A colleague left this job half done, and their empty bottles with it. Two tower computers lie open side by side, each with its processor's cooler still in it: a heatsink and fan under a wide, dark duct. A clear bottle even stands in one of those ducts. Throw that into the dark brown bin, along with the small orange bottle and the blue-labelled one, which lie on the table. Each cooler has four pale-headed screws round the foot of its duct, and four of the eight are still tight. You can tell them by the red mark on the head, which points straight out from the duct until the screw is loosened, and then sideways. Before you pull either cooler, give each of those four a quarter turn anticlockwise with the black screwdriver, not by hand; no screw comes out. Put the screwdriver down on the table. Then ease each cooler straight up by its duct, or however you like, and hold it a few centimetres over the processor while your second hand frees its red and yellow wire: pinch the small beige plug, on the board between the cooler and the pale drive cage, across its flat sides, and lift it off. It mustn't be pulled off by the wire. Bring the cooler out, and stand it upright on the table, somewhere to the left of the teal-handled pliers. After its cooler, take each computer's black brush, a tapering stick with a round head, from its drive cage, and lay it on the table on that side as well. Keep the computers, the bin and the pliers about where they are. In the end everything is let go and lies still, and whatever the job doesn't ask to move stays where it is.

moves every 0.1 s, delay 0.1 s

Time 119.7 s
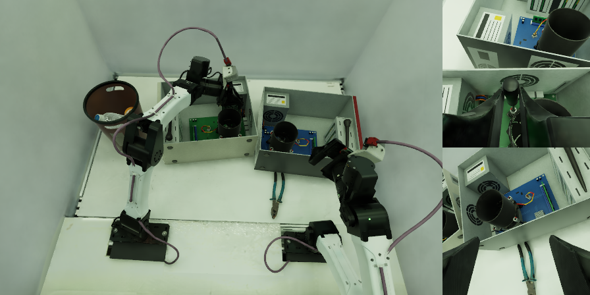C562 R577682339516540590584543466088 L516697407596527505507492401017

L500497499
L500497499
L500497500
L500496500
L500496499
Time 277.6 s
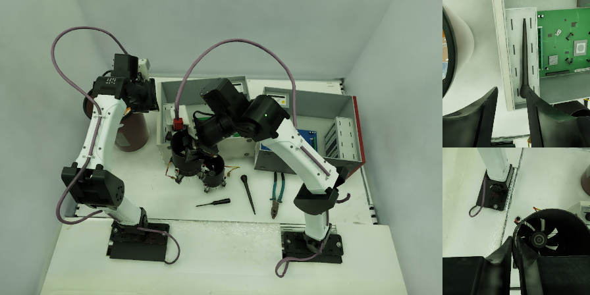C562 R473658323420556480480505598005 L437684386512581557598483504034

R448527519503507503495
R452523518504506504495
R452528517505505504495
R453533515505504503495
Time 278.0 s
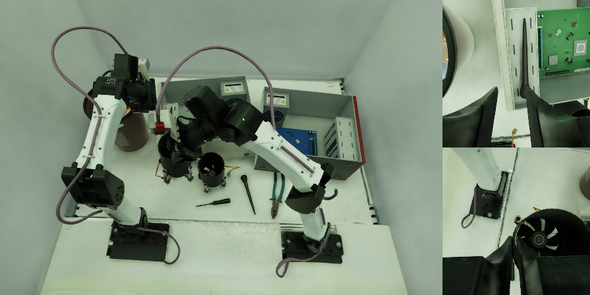C562 R463664325419556483483505598005 L437684386512581557598483504034

R458540513505504501495
R462543511505504499495
R467546509505504498495
R470547508506504497495
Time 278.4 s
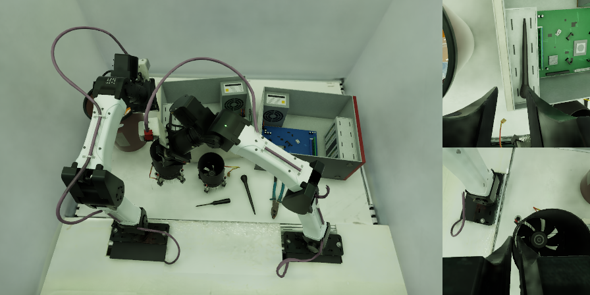C562 R456674327420558484483504598005 L437684386512581557598483504034

R473548508506504496495
R475547508506504496495
R479547508506503497495 L502503501499500501500
R483547508506503498495 L504506500499500502500
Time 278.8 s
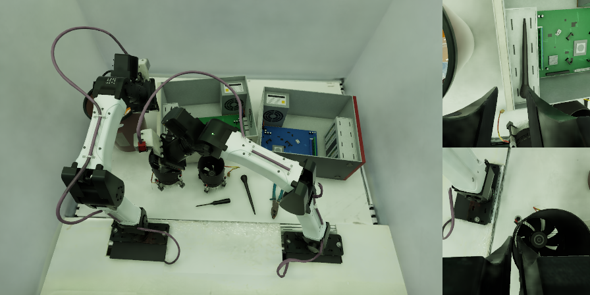C562 R452686326424563485484504599005 L437684386512581557598483504034

R487545507505503499495 L509512499498500504500
R489539507506503501495 L514518498497499506500
R490529506507502503495 L517519498498499508500
R491518506507502505495 L517518500499499509500
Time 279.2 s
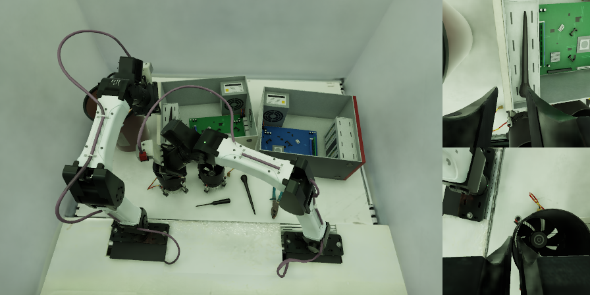C562 R452701327428567484485507599005 L439688385510584554599485505034

R491507506508502506495 L512515502500498508500
R492500506508502506495 L509512504500497507500
R493496505508502506495 L507510505501497507500
R494495505507502506495 L506510505500498506500
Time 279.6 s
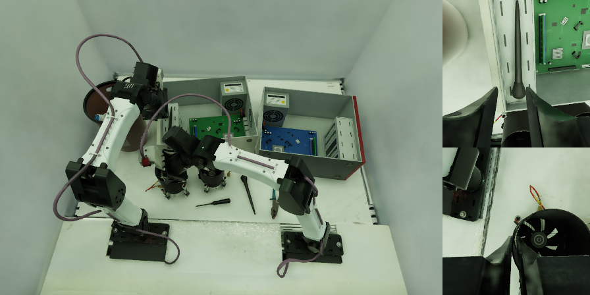C562 R452708327428567484484507599005 L444692383506585552599490505034

R495495504507502505495 L506512504500498506500
R496494504507502505495 L505511504500498506500
R497494504507502505495 L505511504500499506500
R497495504507502505495 L506510504500499505500
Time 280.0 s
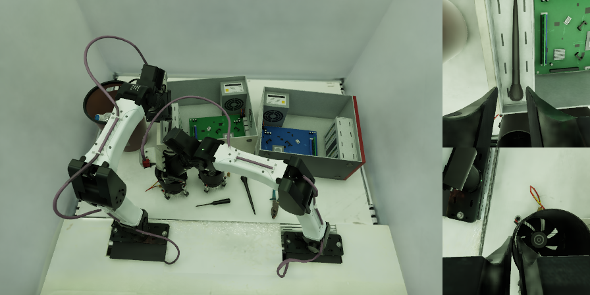C562 R451710327427567484484506599005 L446694383502586551600494506034

R497493504506502505495 L504509504500499505500
R496491504506502505495 L503507504500499504500
R496489504506502505495 L501505504500499504500
R497489504506502504495 L501504505500499503500
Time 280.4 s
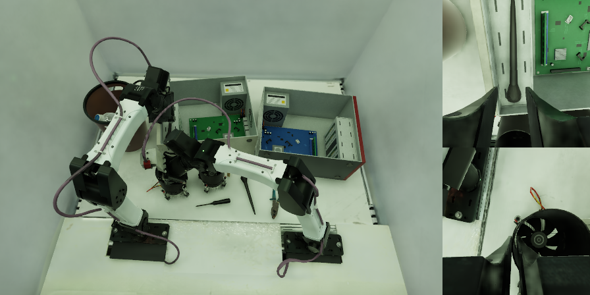C562 R451712327427566484484506599005 L447696383501586551600496506034

R497489504506502504495 L501504504500499503500
R497489503506502504495 L501503504
R497490503506502504495 L501502504
R497491503505502503495 L501500503
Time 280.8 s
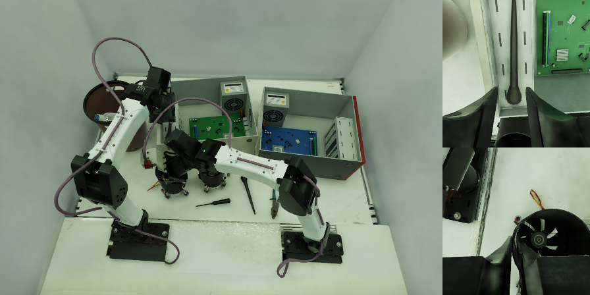C562 R451711328426566486485504599005 L447697383499587550600497507034

R496495501503501502495 L500498503
R497499500 L500497502
R498503499 L500497501
R500503499 L501497501
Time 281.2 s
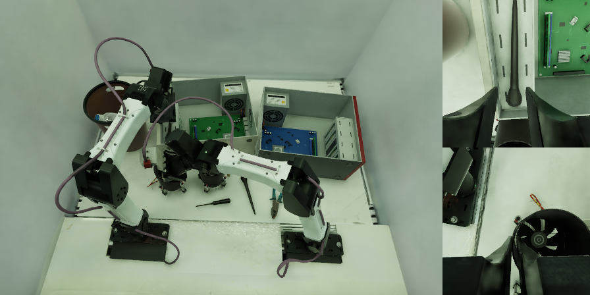C562 R451708328424564490486499599005 L447698384497586550600499507034

R500504500 L501497501
R500503500 L501497501
R500503500 L501497501
R500503500 L501498501
R500503500 L501498501
R500503500
R500503500
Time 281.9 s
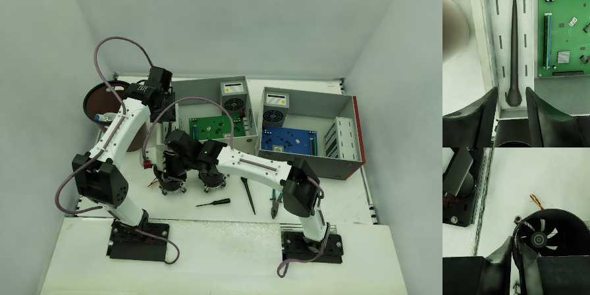C562 R450708328424564490486499599005 L447697384498586551600499507034

R500503500
R500503500
R500503500
R501505500
R501507500
R502513500 L500504500
R503518500 L500508501
R504521500 L500516502
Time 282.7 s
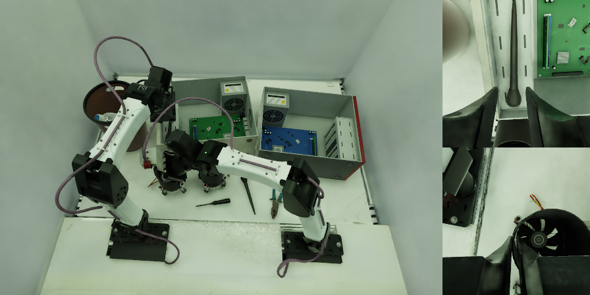C562 R451709328424564490486499599005 L447697384498586551600498507034

R503519501 L500524503
R502514501 L500530501
R504514500 L500529500
R506513499 L500524501
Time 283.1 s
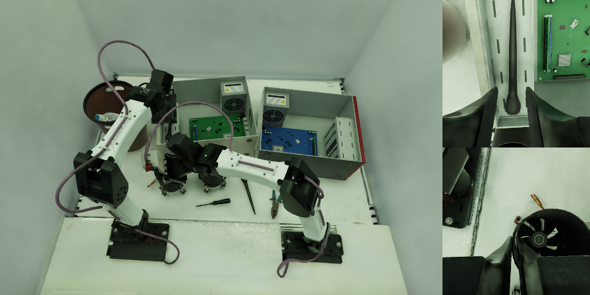C562 R450712328423563490486498599005 L447701385498586551600498507034

R507513499498500497495 L500522501
R508512498498500496521 L499518500
R508512498498500496521 L499516499
R508512498498500496519 L499512498
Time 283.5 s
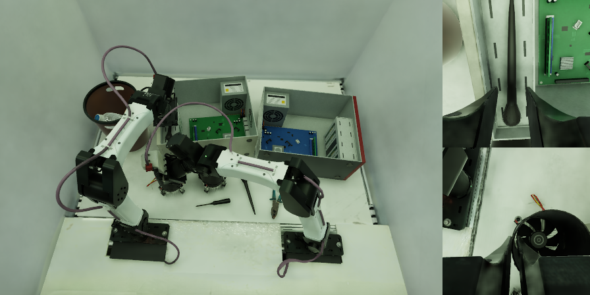C562 R449712329422561491486497599015 L447706386498586552600498507034

R511515497496501495500 L498510497
R512510496496501494500 L498510496499500501484
R511503496496501494500 L498510496499500501484
R509485497497501495500 L498510495498500501471
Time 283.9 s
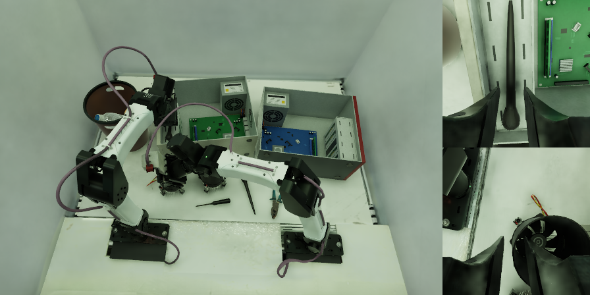C562 R449713329422561491485496599025 L448706386498585552600498507023

R509470497497501496500 L498508495498500501481
R517463496498501495500 L498506496498501500490
R526464494498501494500 L499508495498501500495
R541481490497502491500 L498509495497501500500
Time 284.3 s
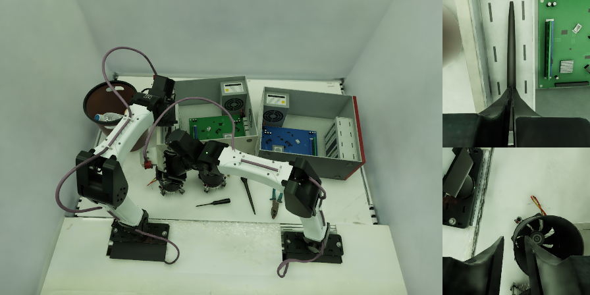C562 R451705328422562490485497599025 L448706387498584553600498507000

R550495489496503489500 L499509494497501501500
R551508489496503488500 L498508493496501501500
R555514495496507487500 L499503493496501501500
R554513500496510487500 L498498493496501501500
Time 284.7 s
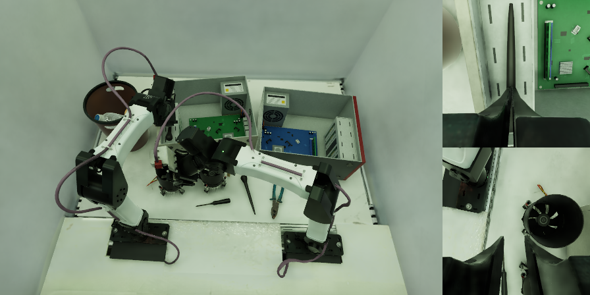C562 R462698324424564490485498599025 L448706387498584554600498507000

R551511503497512488500 L498494493496501501500
R551505507497516489500 L498483493496501501500
R552504510496520489500 L498472493496501501500
R550507512495521489500 L499464496
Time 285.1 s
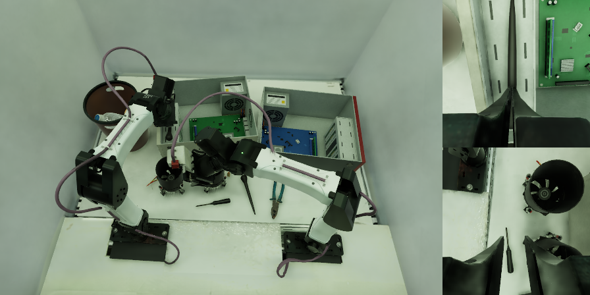C562 R475695324426567497493497600025 L447706386497585552600499507000

R552510514494523489500 L500465498
R553514514494523488500 L499472496
R551516512494523488500 L499480494
R547516511494521488500 L499487495
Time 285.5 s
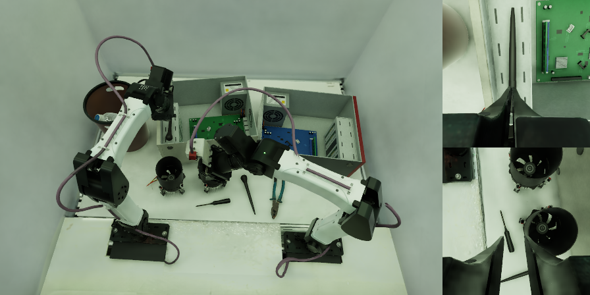C562 R488692327428569510511497599025 L447697386497585553600499507000

R541516509494519489500 L500490496
R536517508494517490500 L500491498
R532519506494515490500 L500491499
R528519504494513491500 L501490501
